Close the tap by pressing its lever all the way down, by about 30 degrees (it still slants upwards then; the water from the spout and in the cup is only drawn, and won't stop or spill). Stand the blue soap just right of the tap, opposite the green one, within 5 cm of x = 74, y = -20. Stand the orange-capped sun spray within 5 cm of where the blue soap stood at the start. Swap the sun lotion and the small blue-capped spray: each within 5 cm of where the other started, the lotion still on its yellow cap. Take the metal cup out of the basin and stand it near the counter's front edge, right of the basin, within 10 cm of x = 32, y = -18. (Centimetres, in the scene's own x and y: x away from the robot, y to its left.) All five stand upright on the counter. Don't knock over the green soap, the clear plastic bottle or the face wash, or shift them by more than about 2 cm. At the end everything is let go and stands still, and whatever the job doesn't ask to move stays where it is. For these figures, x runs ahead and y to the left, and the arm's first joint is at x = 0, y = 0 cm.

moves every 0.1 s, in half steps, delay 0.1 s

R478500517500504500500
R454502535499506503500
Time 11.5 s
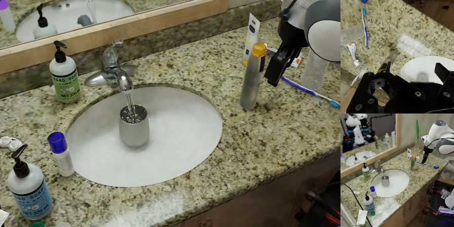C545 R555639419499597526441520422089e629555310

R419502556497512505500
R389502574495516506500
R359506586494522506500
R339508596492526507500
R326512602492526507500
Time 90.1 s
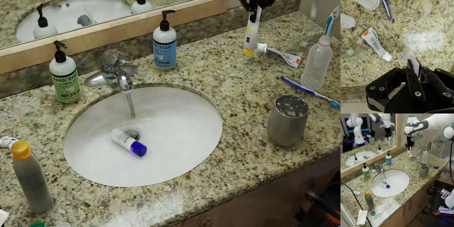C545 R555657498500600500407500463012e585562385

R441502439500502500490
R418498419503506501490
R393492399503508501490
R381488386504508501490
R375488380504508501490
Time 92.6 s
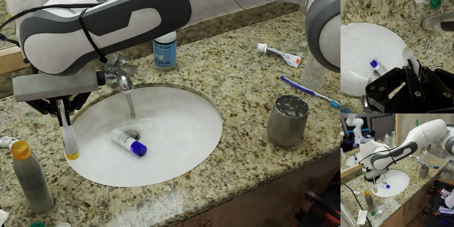C545 R440658398499600498403498478012e552565361

R461546483505506496490
R479544500503504497490
R486536510
R488528514507502502490
R488522514507502502490
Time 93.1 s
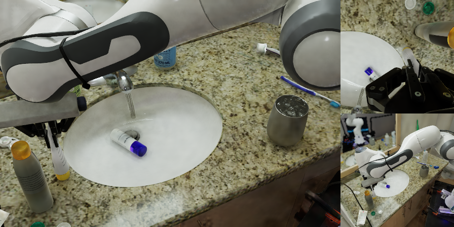C545 R435667392501600497402501480012e546571361

R488514514507502502490
R490514514507502502490
R490514514507502502490
R490514514507502502490
R490514514507500502490
R490514514507500502490
R493514511
R494514506
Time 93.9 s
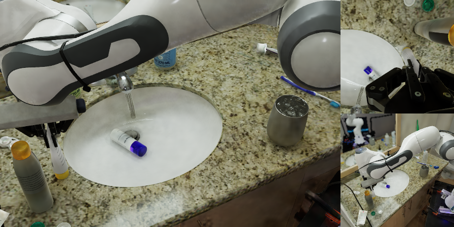C545 R434667393500600499402500480012e545571361

R497514503
R497512503
R499512503
R499512503
R499512503
R499512503
R499512503
R499512503
R499512503
R499512503
R499506503
R499498503
R499498503500500500538
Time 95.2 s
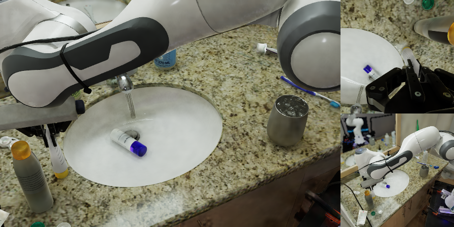C545 R433667393500600500402500480012e545571361

R499498503500500500538
R499498503500500500537
R498492501498500501527
R500464500498500501519
R500442500498500501510
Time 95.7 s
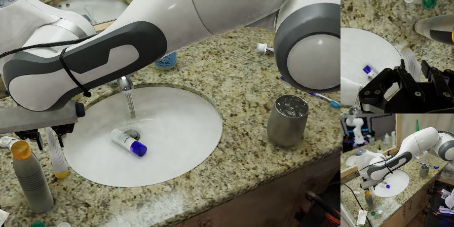C545 R433669394500600500402500480044e545572361

R508412500
R518388497
R534382502499496496500
R547386509501494496500
R567414527502488493500
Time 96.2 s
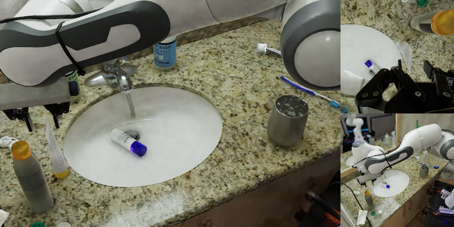C545 R432655396499600502402499481050e547570361

R586442547504482492500
R603486571507474489500
R621520586511468488500
R623562586514464490500
R615590582516460491500
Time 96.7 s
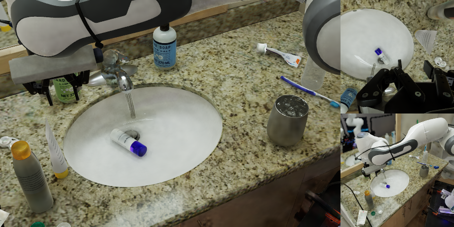C545 R443649409502600508404504471050e553565361

R605616568517458493500
R597630556515456495500
R588636546515454495506
R584640543514454498506
R577640545516452497507
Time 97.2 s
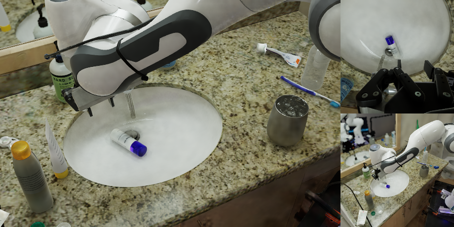C545 R457673424502598520414512450054e556564365

R573640546516450499500
R565626547515450500500
R558612545513454500500
R545584538511462501500
R535560531509468501500
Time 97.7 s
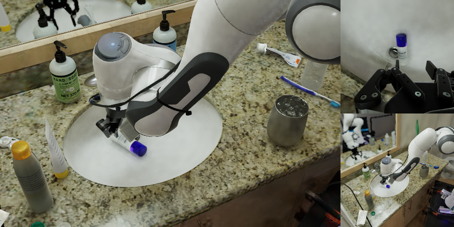C545 R467699434495595530431519430059e553568370

R522530518504478501500
R517508507502486499500
R513494502502492499500
R513490500
R513490500
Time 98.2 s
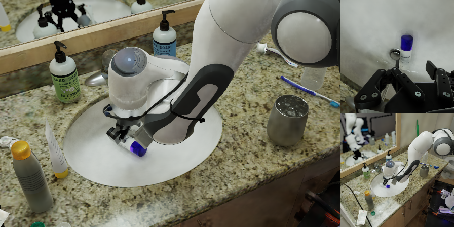C545 R469706437491594532438520424059e551572373

R515490500
R515490500
R514490498
R510490497
R507492496
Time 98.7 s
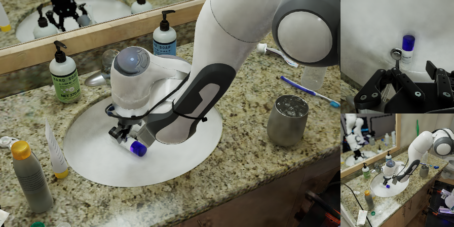C545 R470706437491594533440521423059e552571373

R503494497
hold
hold
hold
R498504501
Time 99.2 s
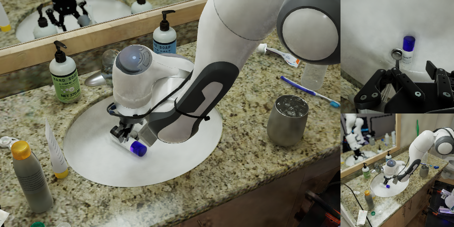C545 R471705437491594533440521423059e552570372

R498502501
R498502501
R498502501
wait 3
R492520509497502499500
R486538517
R482570529
R477598541
R476612545
R474616546
R474598539
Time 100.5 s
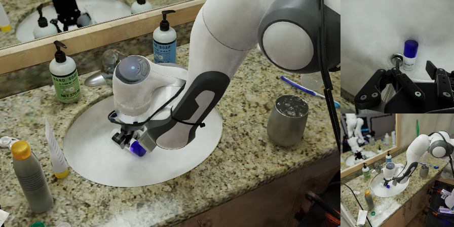C545 R471716440493595532440521423059e548577376

R475576533
R475552527
R477534522
R481520519
R484514515
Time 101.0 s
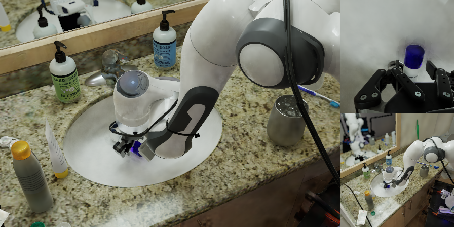C545 R470728443493595531440521423059e543587380

R487510512501504502460
R488510510501504502460
R488510510501504502460
R490510507501504502460
R492510507501504502463
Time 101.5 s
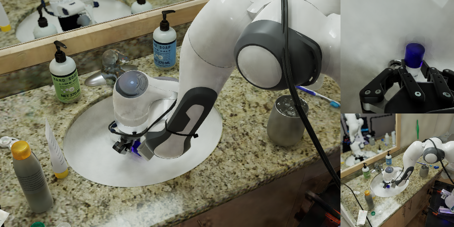C545 R469728444492595532440521423036e543588380

R493510504501502502465
R497502499500502500465
R500494494500502500465
R505482488
R505470484
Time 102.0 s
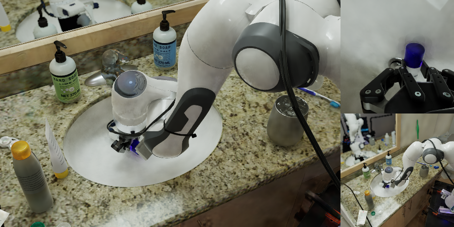C545 R468728445492594532439521424035e542588380

R509452476
R513434473
R516424470
R522418468
R527432471
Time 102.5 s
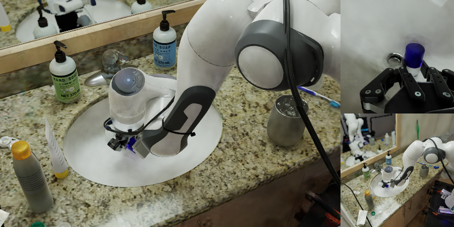C545 R466724444490594533439521424035e543586379

R529450472
R528466475496502495490
R526476477496500495490
R525478480
R523476480
